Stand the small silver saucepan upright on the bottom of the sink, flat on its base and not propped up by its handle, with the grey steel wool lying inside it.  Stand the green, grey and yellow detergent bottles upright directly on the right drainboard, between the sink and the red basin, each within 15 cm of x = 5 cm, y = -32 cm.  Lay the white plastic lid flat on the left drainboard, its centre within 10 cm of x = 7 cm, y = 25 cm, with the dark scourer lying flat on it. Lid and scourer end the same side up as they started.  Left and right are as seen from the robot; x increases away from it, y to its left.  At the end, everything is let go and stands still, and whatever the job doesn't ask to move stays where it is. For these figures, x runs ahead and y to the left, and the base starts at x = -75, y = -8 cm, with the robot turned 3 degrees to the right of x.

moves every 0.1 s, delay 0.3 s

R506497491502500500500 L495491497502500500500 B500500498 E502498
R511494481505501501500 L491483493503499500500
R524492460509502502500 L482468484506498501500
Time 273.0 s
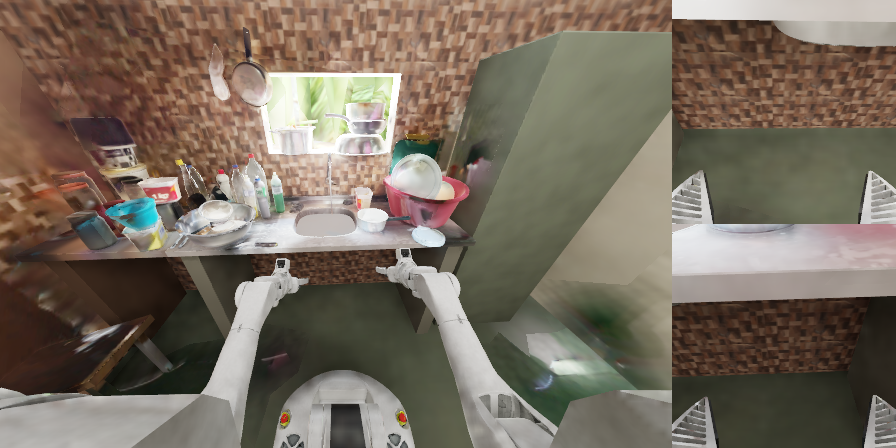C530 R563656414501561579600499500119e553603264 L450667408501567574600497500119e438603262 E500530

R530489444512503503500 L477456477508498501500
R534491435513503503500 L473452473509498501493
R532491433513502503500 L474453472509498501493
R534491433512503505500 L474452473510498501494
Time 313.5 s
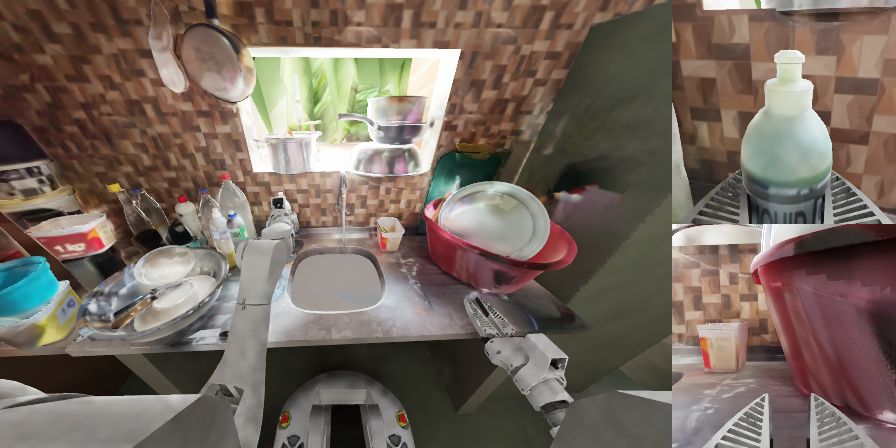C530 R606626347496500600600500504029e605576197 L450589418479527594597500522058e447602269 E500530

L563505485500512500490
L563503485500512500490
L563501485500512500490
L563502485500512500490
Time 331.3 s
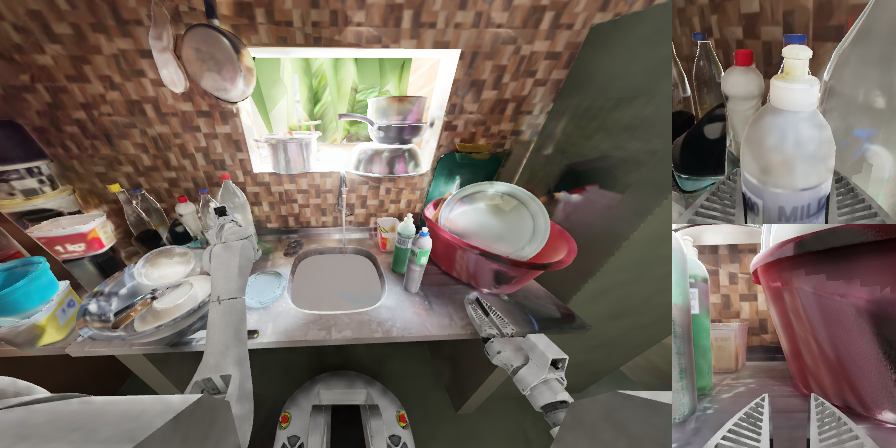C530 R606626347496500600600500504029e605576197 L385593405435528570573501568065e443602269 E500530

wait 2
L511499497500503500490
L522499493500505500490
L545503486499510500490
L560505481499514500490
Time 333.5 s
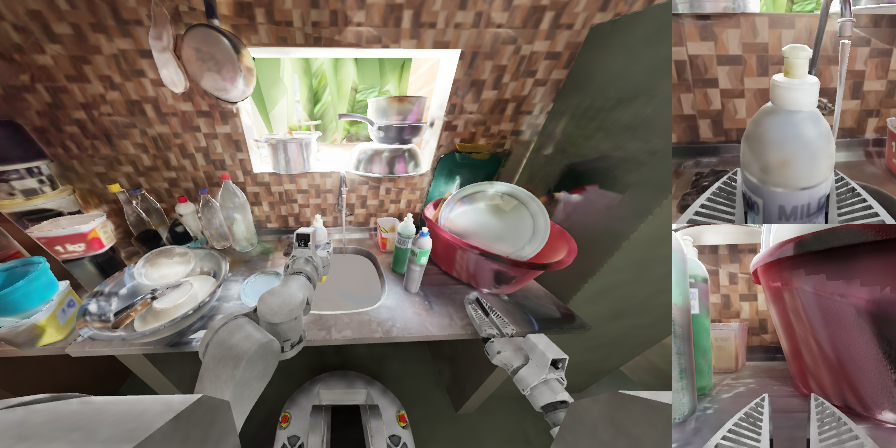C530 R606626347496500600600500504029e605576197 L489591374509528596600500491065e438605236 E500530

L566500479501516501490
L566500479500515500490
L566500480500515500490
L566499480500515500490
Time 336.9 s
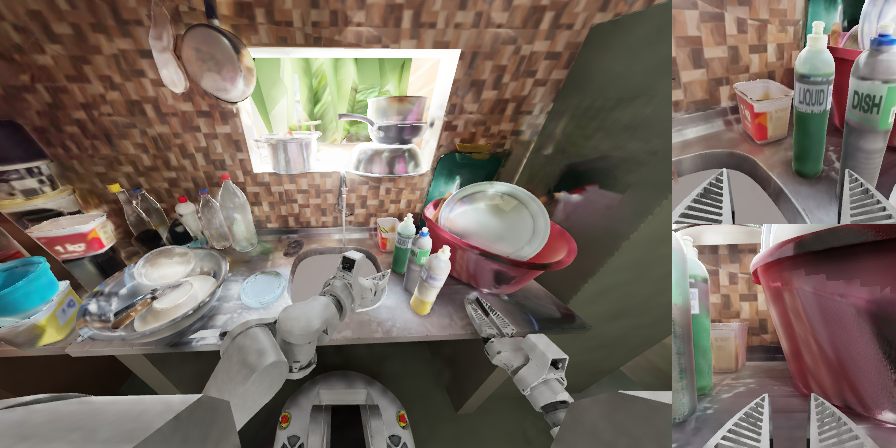C530 R606626347496500600600500504029e605576197 L526603360549534580586499448087e425602243 E500530

L447511538496492501505
L447510539496491501506
L448509539497491501500
L448509540497492501505
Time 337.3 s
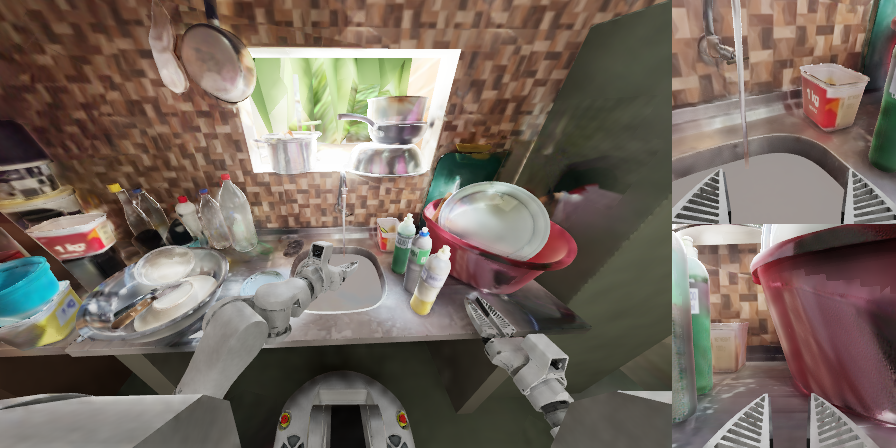C530 R606626347496500600600500504029e605576197 L503609375537540584592499460093e424602244 E500530

L447509540497492501500
L447508540497491501505
L447508540497491501500
L447507541497491501506
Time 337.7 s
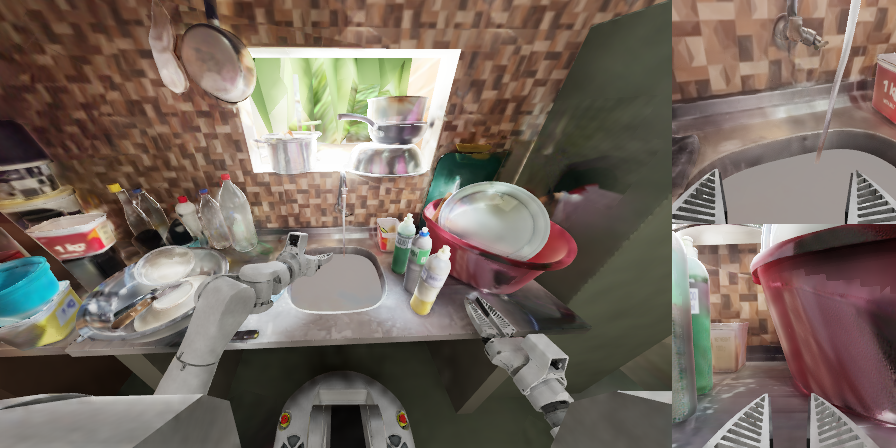C530 R606626347496500600600500504029e605576197 L480614391525545586596499473099e423601250 E500530

L447507541497491501500
L459503531498494501500e489488524
L471500522499496501500e488489517
L484497513
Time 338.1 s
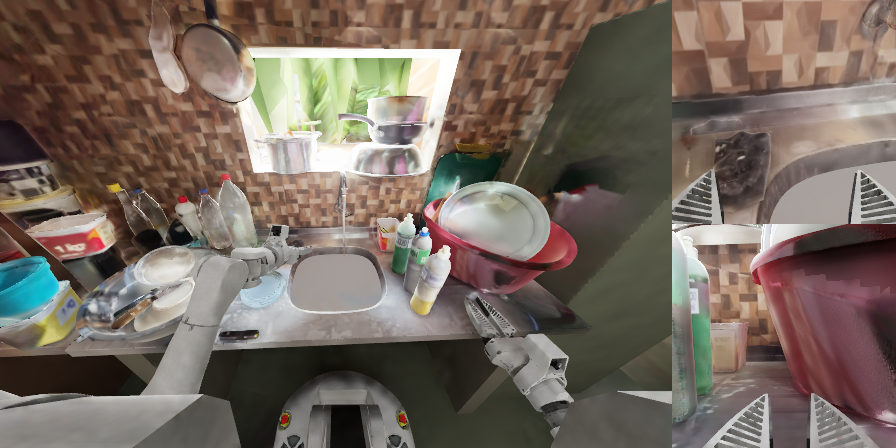C530 R606626347496500600600500504029e605576197 L458619406512550586599500486104e421599260 E500530

L494495507
L499495504
L499496503
L499496502
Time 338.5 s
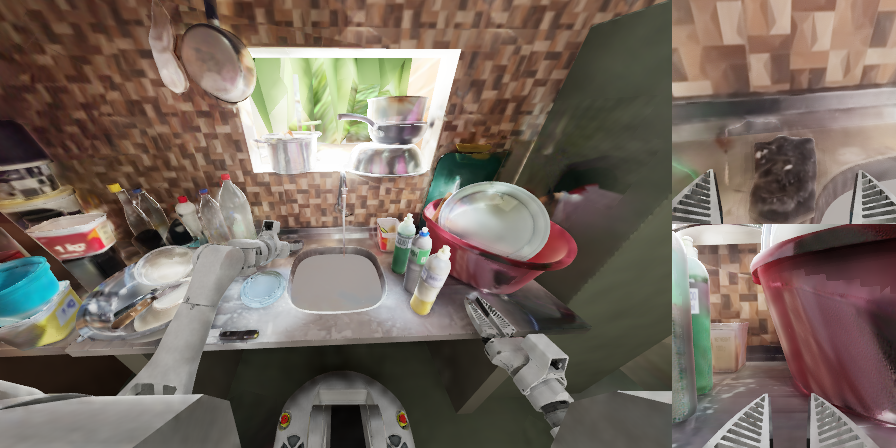C530 R606626347496500600600500504029e605576197 L448621413507552585600501491105e418596266 E500530

L500496502
L500497502
L500498502
hold
hold
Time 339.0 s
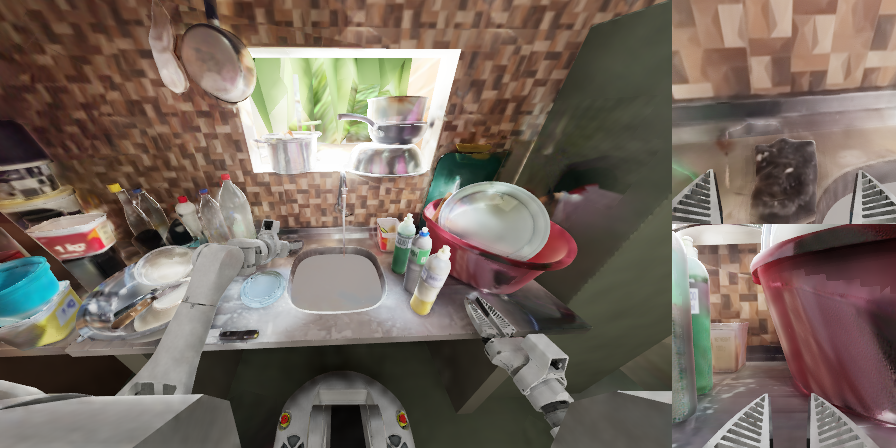C530 R606626347496500600600500504029e605576197 L448620414507552585600501491105e418596266 E500530

hold
L500507507
L501515514
L502527526500502500500
L502534535
L499527531
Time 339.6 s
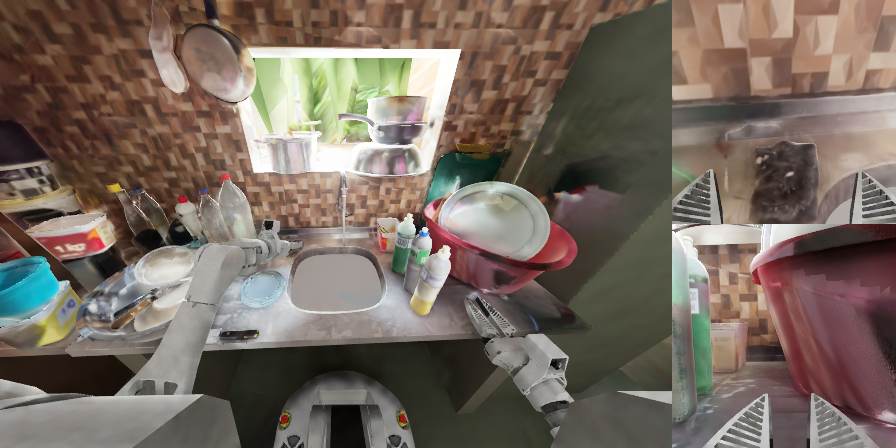C530 R606626347496500600600500504029e605576197 L448622416508551586600500491105e418595268 E500530

L500517523
L501507512500501500460
L501502504500501500460
L501500501500500500460
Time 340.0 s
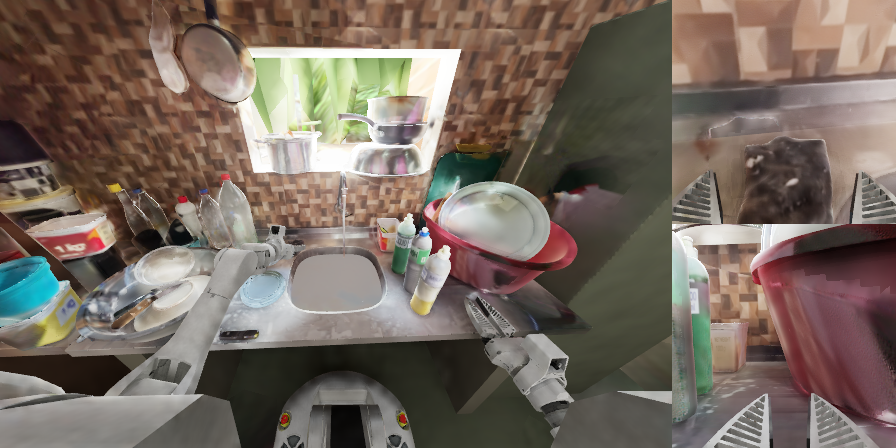C530 R606626347496500600600500504029e605576197 L449634427509551585599500489105e418593274 E500530

L501501500500500500460
L501500500500500501460
L501500500500500501460
L500490495
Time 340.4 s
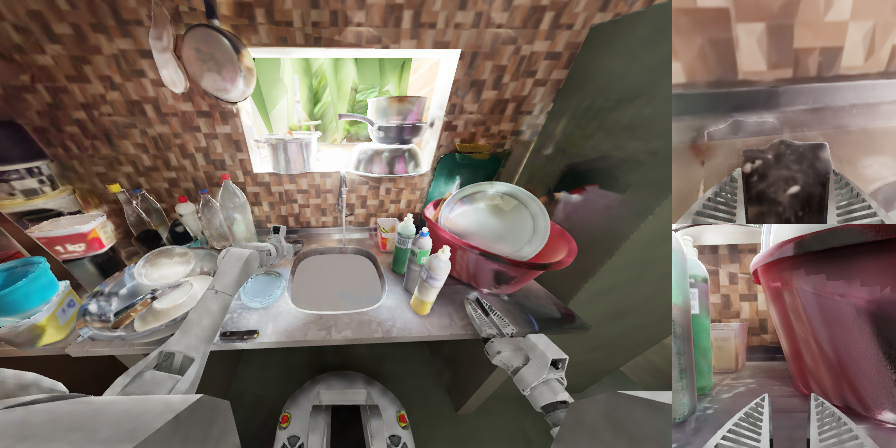C530 R606626347496500600600500504029e605576197 L449635429510551585599500489064e418592276 E500530

L499479491
L499477487
L499478486
L499489491
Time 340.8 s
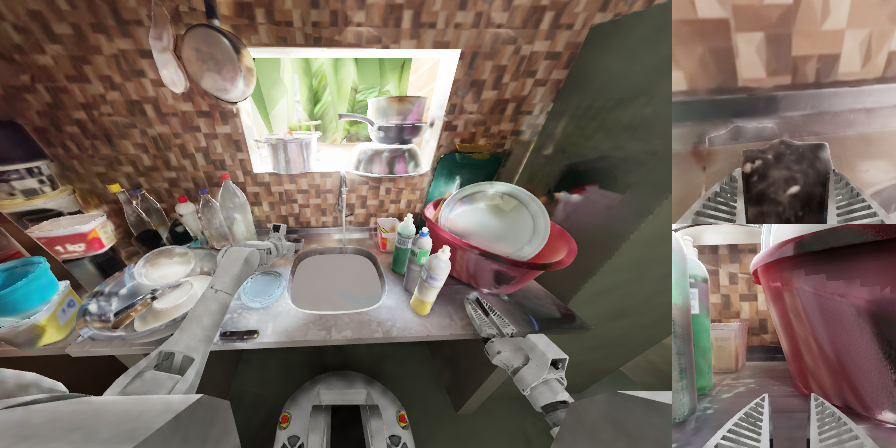C530 R606626347496500600600500504029e605576197 L449631429509551586599500489064e418592276 E500530

L500499496
L500504497
L500504497
L500504497
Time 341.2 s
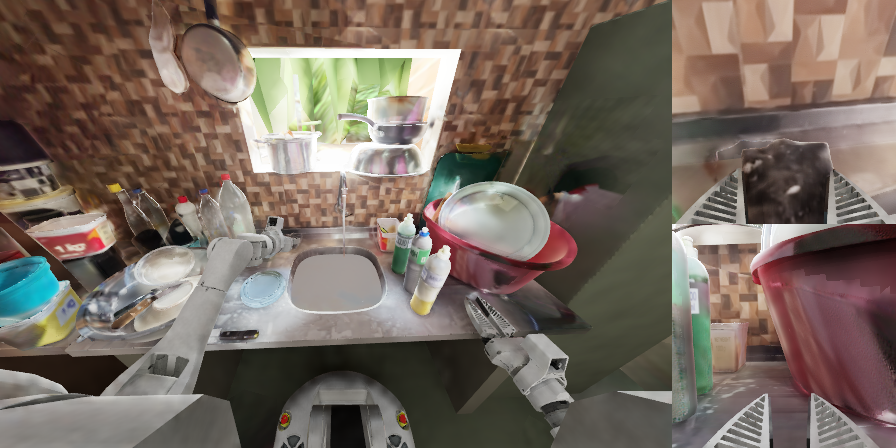C530 R606626347496500600600500504029e605576197 L449623425509551586599500489064e418592275 E500530

L500503498
L500502498
hold
hold
hold
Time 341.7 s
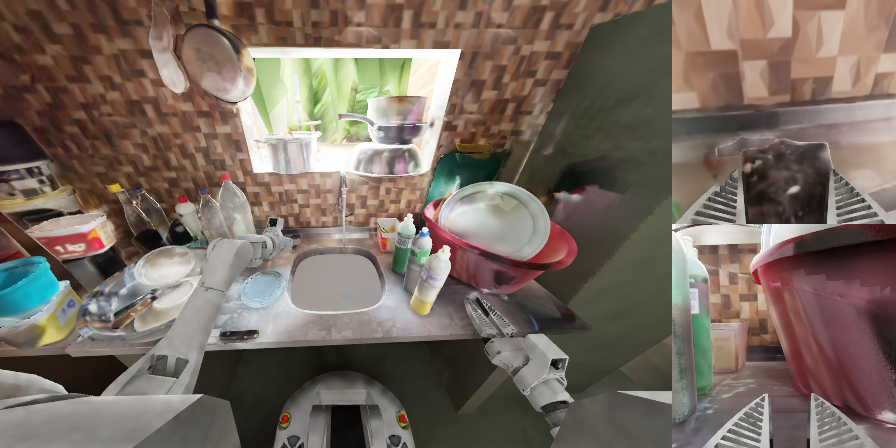C530 R606626347496500600600500504029e605576197 L449624425509551585599500489064e418592274 E500530

hold
L497500491
L494499481
L489500462500501500490
L485501448500502500490
L484505440499503500490
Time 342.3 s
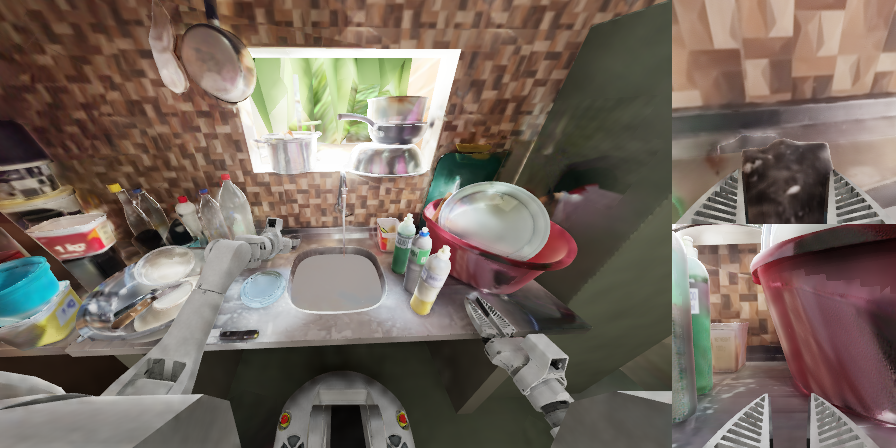C530 R606626347496500600600500504029e605576197 L448623422509551586599500489064e417593271 E500530

L485506438499503500490
L486506438499503501490
L487505438
L488509440
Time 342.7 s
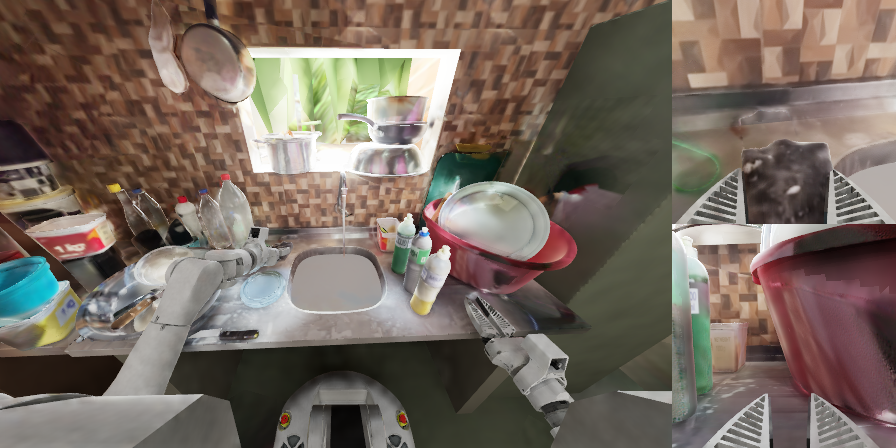C530 R606626347496500600600500504029e605576197 L441622403511550586599500487064e411594252 E500530

L490515441499502500490
L495520460e495483454
L499522480
L500513494500500500535
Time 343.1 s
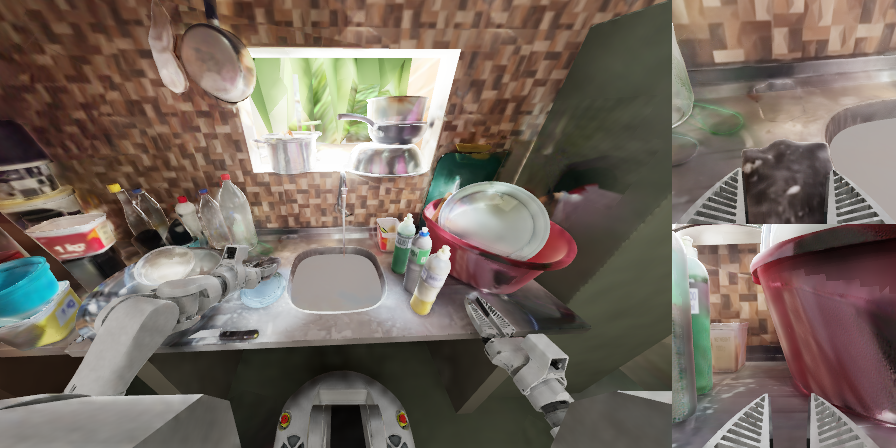C530 R606626347496500600600500504029e605576197 L434623379513550585599501485063e407591228 E500530

L500505499500500500535
L500500501500500500530
L501500501500501500507
hold
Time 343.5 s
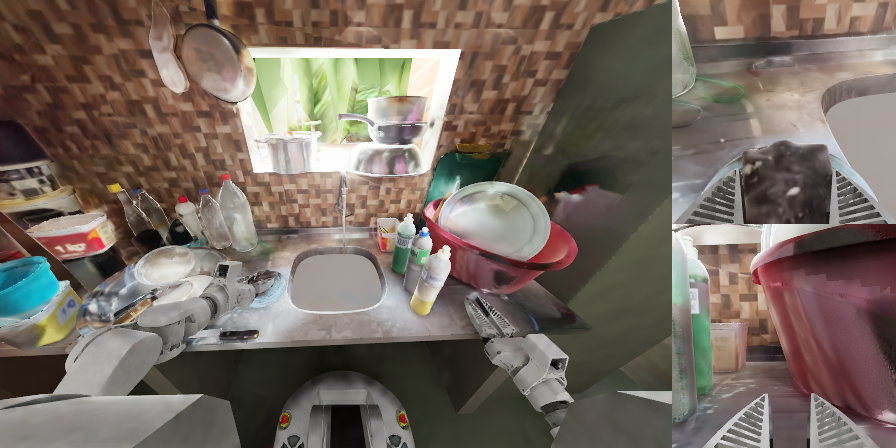C530 R606626347496500600600500504029e605576197 L433629371513551585599500484079e406587217 E500530

hold
L500498501
L500498501
L500498501
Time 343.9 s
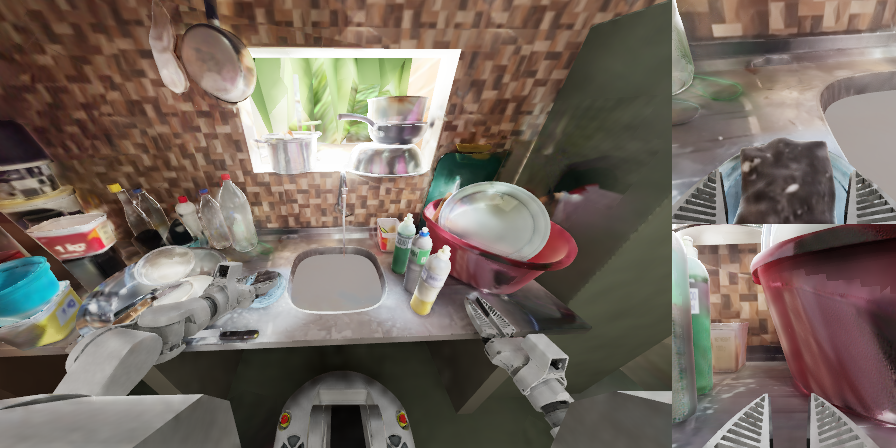C530 R606626347496500600600500504029e605576197 L433630371514552584599500484097e406586217 E500530

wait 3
L499492494502500500500
L497485488503500499500
L497476474504500499500
L498467465506500498500
L501474468505500498500
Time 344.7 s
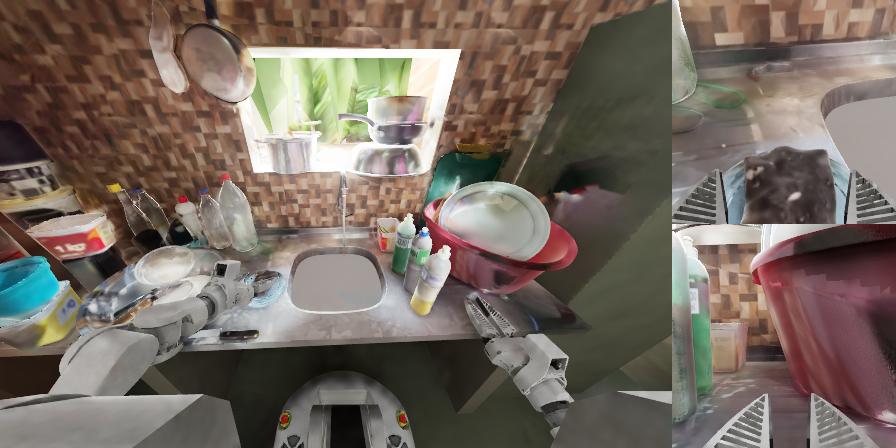C530 R606626347496500600600500504029e605576197 L432626371514549586599501484097e406585214 E500530

L501485476502500498500
L501494487
L502500494
L502502498
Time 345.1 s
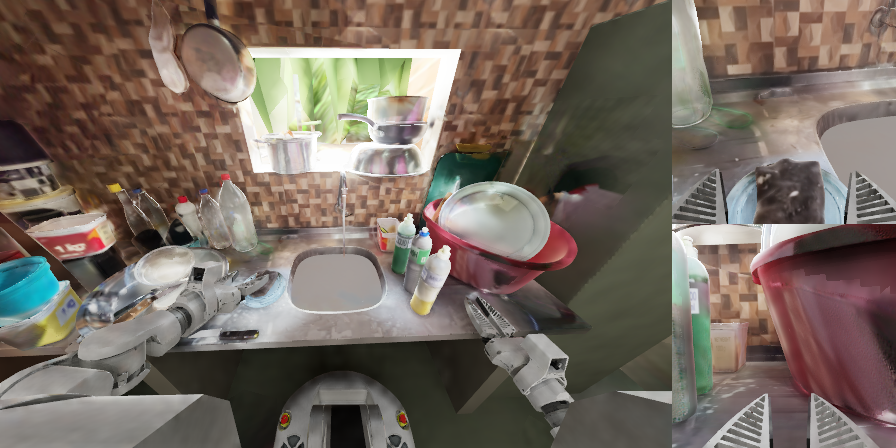C530 R606626347496500600600500504029e605576197 L431614360514542590599501484097e409580201 E500530

L502501498
L502501498
L502501498
hold
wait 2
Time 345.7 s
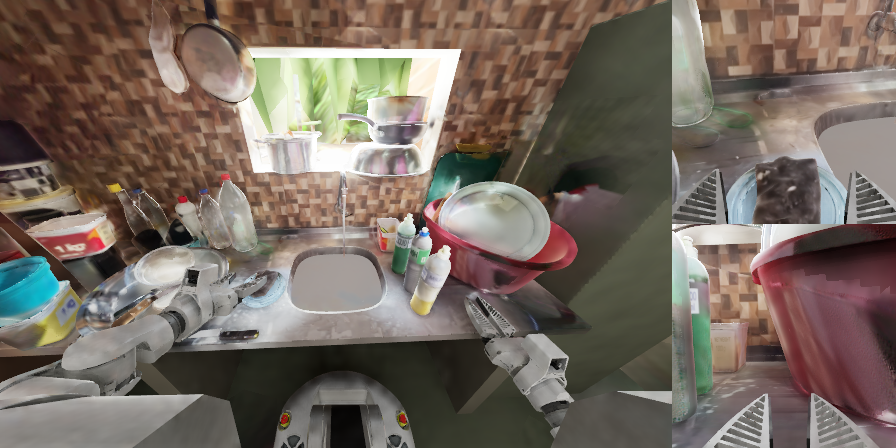C530 R606626347496500600600500504029e605576197 L431613358515542590599500484097e410578198 E500530

hold
hold
hold
hold
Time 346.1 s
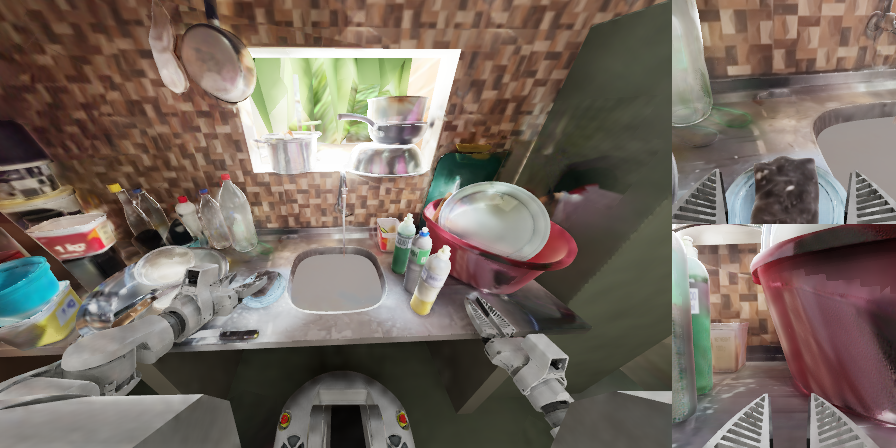C530 R606626347496500600600500504029e605576197 L431613358515542589599500484097e410578198 E500530

hold
hold
hold
hold
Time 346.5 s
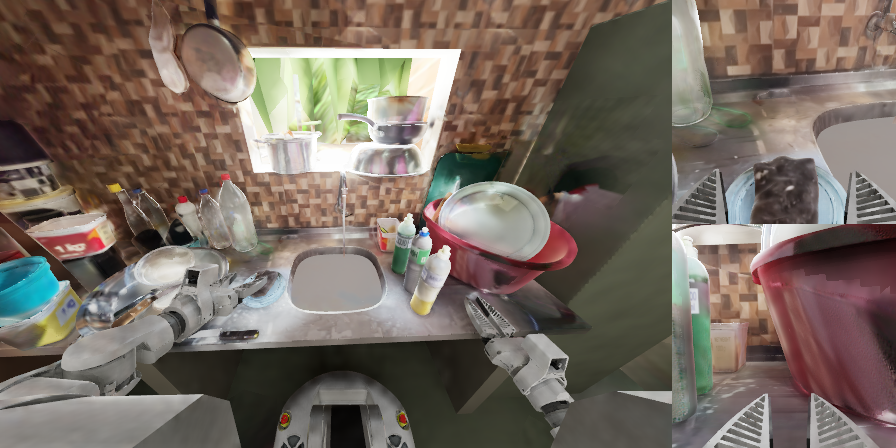C530 R606626347496500600600500504029e605576197 L431613358515542589599500484097e410578198 E500530

hold
hold
hold
hold
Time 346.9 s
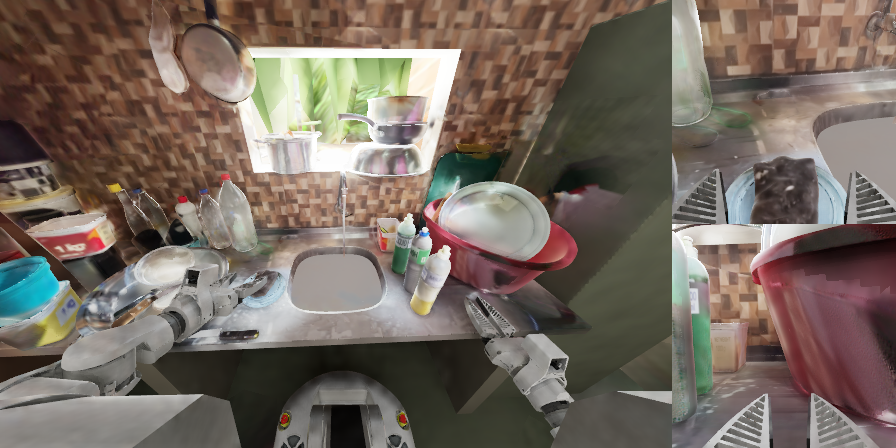C530 R606626347496500600600500504029e605576197 L431613358515542589599500484097e410578198 E500530

done
